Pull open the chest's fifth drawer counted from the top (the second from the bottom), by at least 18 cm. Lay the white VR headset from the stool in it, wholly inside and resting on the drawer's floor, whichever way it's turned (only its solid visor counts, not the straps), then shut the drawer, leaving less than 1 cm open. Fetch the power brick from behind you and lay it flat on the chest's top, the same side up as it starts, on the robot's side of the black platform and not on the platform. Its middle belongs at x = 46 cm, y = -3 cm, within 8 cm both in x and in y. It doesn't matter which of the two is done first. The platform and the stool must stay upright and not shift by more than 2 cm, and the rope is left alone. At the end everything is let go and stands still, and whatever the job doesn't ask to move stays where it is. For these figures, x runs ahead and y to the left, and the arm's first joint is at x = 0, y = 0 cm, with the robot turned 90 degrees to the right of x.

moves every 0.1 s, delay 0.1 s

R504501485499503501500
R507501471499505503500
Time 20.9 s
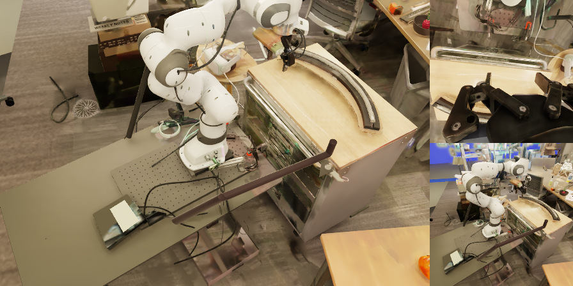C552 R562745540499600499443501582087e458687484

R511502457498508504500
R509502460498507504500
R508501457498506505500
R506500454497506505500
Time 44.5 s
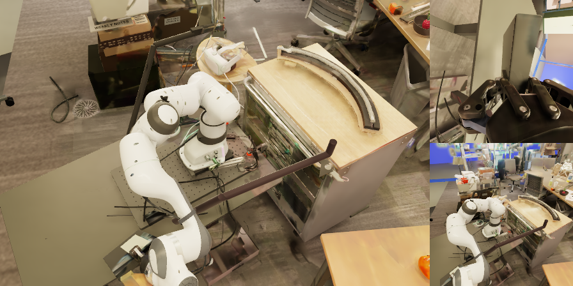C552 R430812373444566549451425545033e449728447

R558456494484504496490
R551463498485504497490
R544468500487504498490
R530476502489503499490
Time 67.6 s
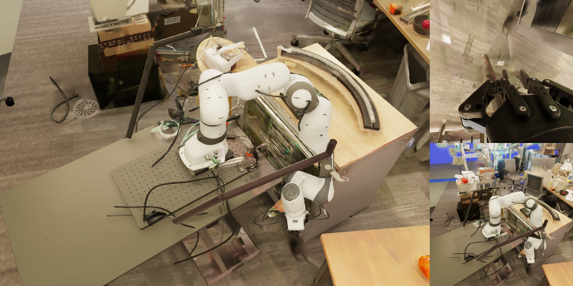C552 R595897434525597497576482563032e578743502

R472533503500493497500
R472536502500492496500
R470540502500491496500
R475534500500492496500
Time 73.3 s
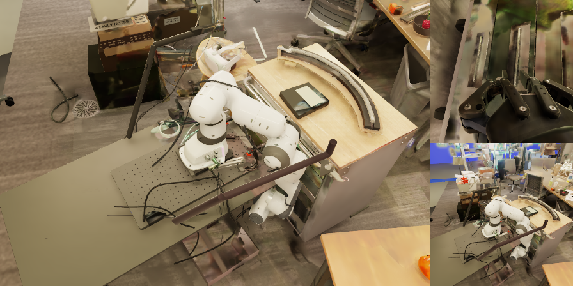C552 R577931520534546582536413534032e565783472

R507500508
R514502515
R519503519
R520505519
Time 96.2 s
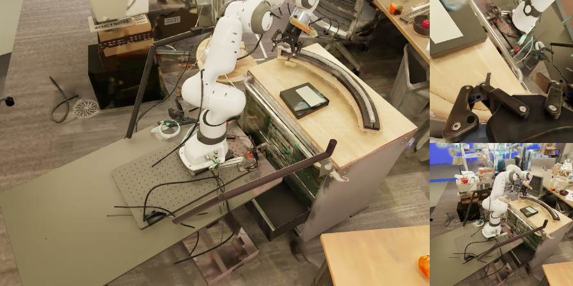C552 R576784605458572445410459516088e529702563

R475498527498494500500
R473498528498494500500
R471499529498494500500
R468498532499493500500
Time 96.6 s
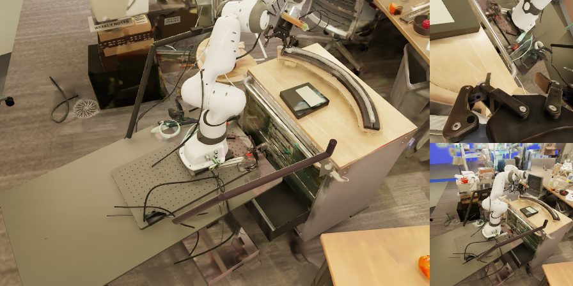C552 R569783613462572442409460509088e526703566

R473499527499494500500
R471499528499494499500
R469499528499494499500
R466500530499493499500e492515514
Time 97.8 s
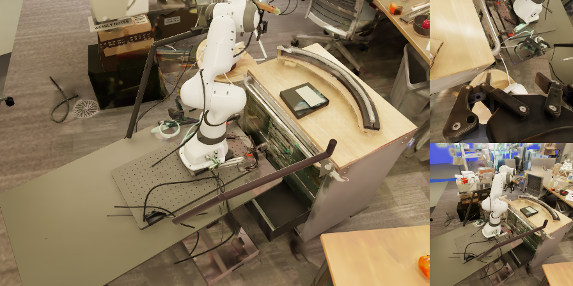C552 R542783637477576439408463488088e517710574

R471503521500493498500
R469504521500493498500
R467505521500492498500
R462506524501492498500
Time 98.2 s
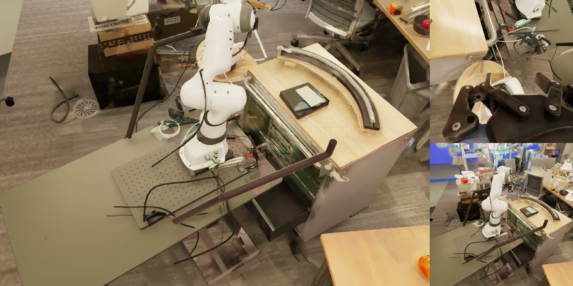C552 R532784644483578439408465481088e512713577

R469505519500493498500
R467507519501493497500
R466509519501492497500
R462511522502492497500
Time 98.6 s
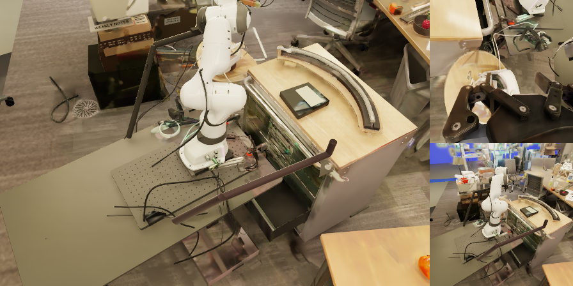C552 R523785650488579440409467473088e508716579

R468511519502493498500
R468517519502493497500
R469523519503493497500
R468528520503493497500
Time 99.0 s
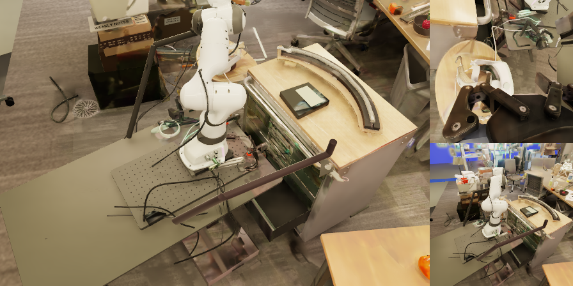C552 R513788655494581442411469466088e504720582

R473525517503494497500
R479527513501495498500
R486527511501496498500
R491526509500497498500
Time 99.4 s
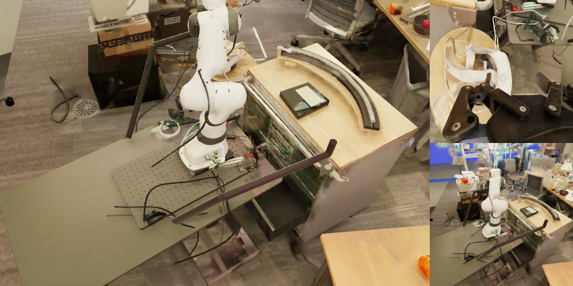C552 R505794659499582443413471461088e500724584

R493525508
R493522507
R493518507
R493516506
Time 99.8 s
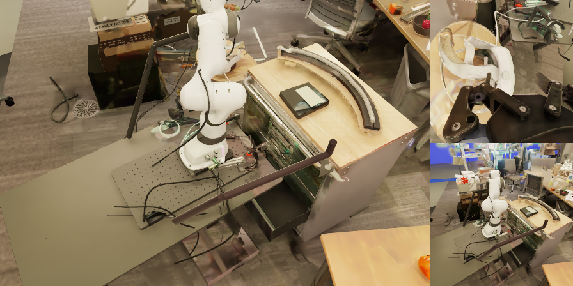C552 R504800660500582443413472460088e499728585

R493514506501498499500
R492514506
R492514505
R493512504
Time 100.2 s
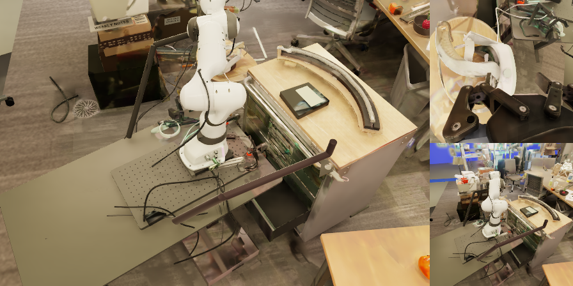C552 R503803661500582443413472459088e499730586

R495509504
R496507503
R496505503
R496505503
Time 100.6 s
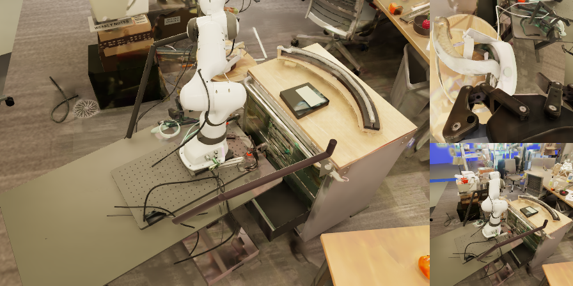C552 R502805661500582443413472459088e498731586

R496505503
R496505502
R497504501
R499502501
hold
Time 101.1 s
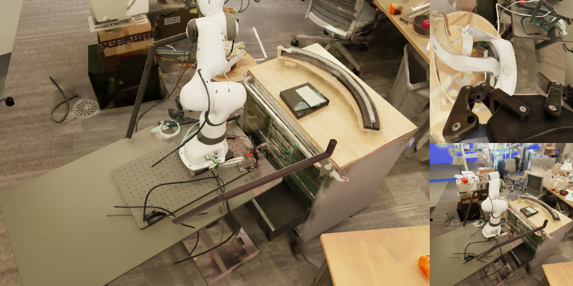C552 R501806662501582443414472458088e498732586

R502499500
R502498499
R502498498
R501499498
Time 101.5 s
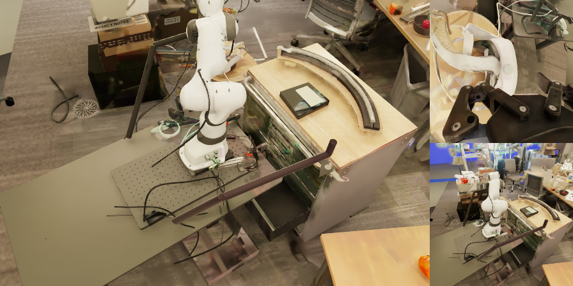C552 R501806663502583444414473458088e498733586

R501499498e502502500
R500499498
R499499498
R498499498
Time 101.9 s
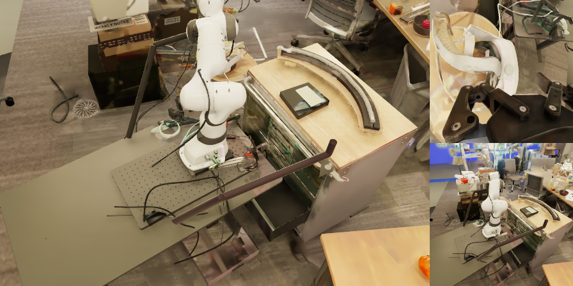C552 R502806663502583444413474458088e498732586

R498499498
R499499498
R500499498
R500498498
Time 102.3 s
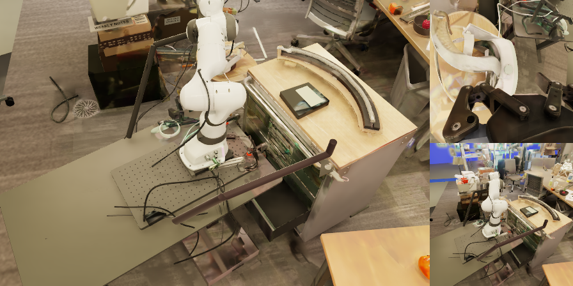C552 R501806662502583444414473457088e498733586

R500498498
R500498499
R499498499e500501500
R499498499
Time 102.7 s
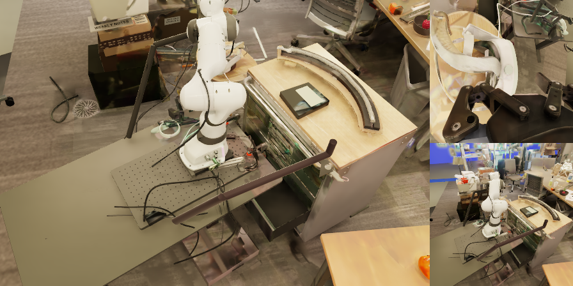C552 R501806662501582443414473458088e498733586

hold
hold
hold
hold
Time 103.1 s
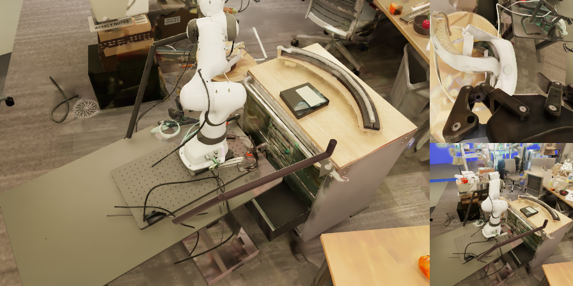C552 R501806662502582443414473458088e498732586

hold
R502516497499499500500
R503531495499498500500
R503531496
R503535498
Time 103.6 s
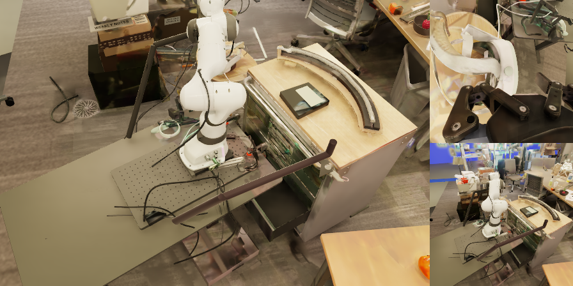C552 R502809661502582442413472458088e498732586

R502535500502497500500
R502537501502497500500
R502536501502497500500
R501529501502497500500
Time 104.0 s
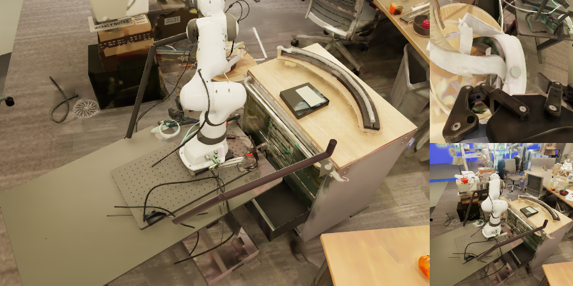C552 R502818659502581442413472458088e498732586

R497522501503497499500
R493516500504497497500
R493510500503498497500
R495508499506498491500
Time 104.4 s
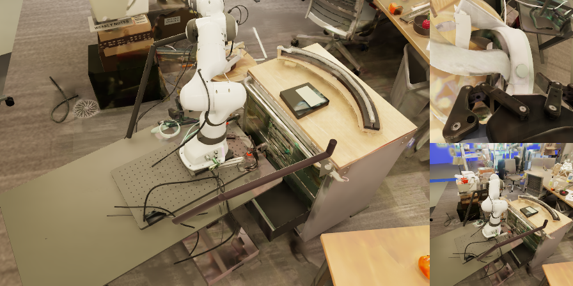C552 R501824659503582442414474457088e497732586

R498508500509499487500
R499508499509499487500
R500507497508499487500
R501507497507500488500
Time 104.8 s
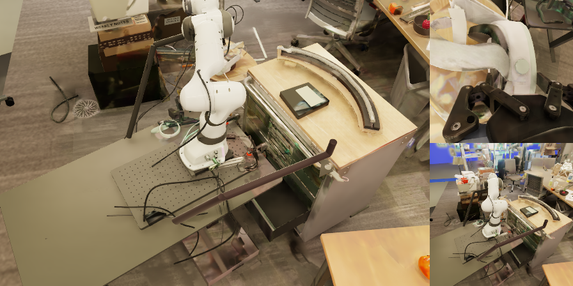C552 R499827659513584448412485455088e493727585

R503509497507500489500
R503509497506500490500
R503507498504500493500
R503504498503500496500
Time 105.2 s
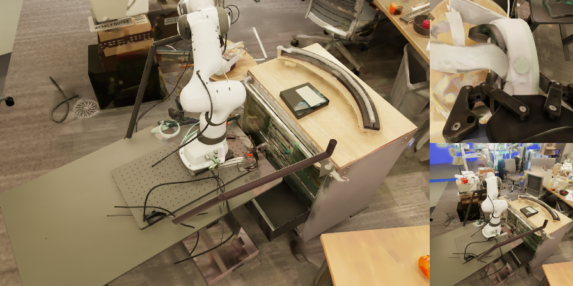C552 R499829659522585452411497454088e489723583

R503503500502500498500
R503502500
R503502501
R502501502
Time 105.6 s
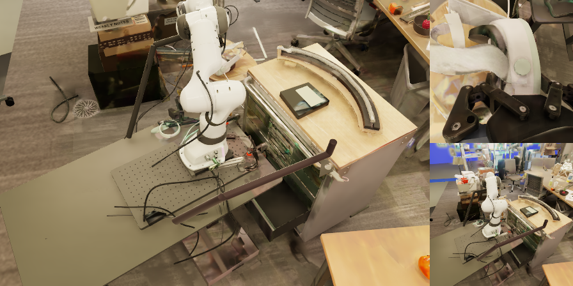C552 R499830658524585453411499454088e488722582

R501500502
hold
hold
hold
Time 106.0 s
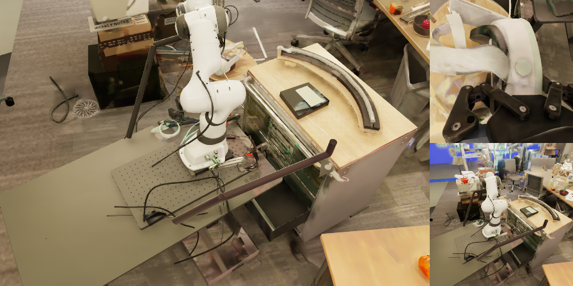C552 R500830658525585454411501454088e487722582

hold
hold
hold
hold
hold
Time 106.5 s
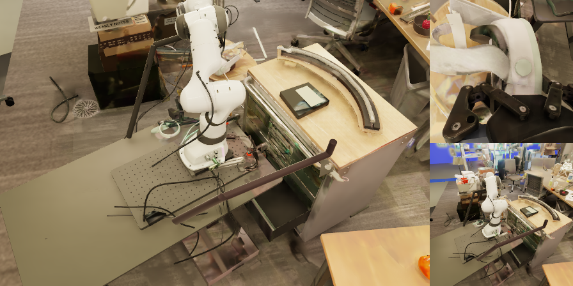C552 R500830658525585454411501454088e487721582

hold
R499500501500500501460
R499500501500500501460
R500500501500500500460
R500500500500500500460
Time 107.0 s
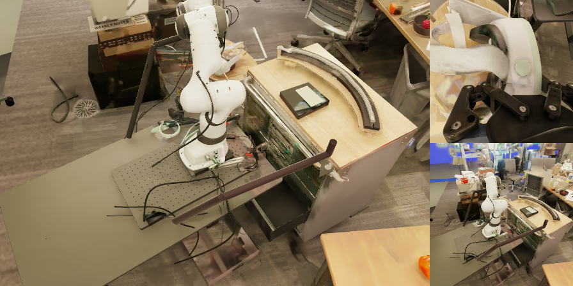C552 R500830659524585454411501454085e487721582

R500500500500500500460
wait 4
R500483501
R500465501
R500448500
R500434499
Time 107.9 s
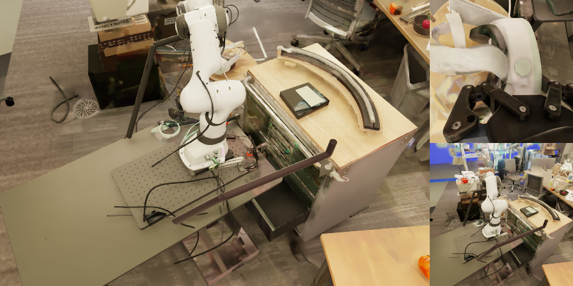C552 R500827659524586455411501454085e487720581

R511423491497502500490
R523419485495504500490
R540426475492506500490
R552436469490509501490
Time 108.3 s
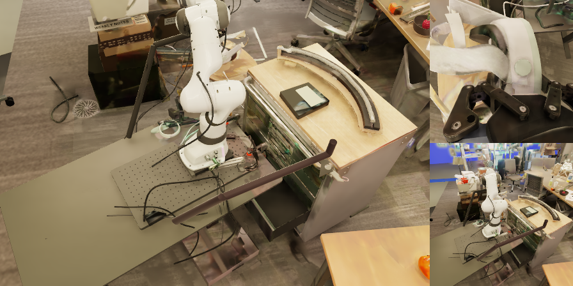C552 R502809658522585453409500458085e489713578

R553454467489509502490
R549468467490509502490
R542478468490508502490
R527484474492506502490
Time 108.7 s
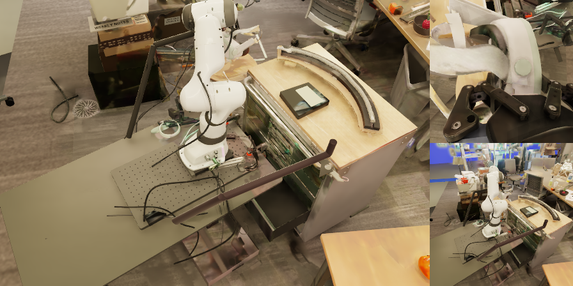C552 R519796649516581444405496468085e496708575

R524486472492506502490
R524485469491506503490
R528484464490507503490
R524485469492506503490
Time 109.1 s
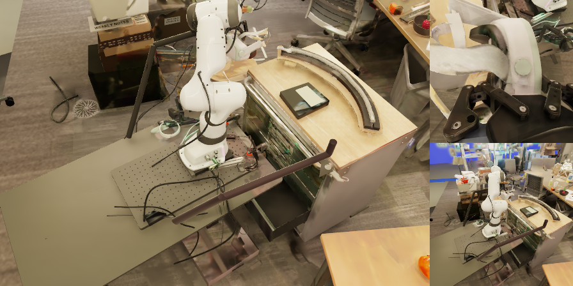C552 R528794643511578438403493475085e500707575

R525484467492507503490
R524483464492507503490
R526481459491508504490e519488489
R520482465492506504490e516489490
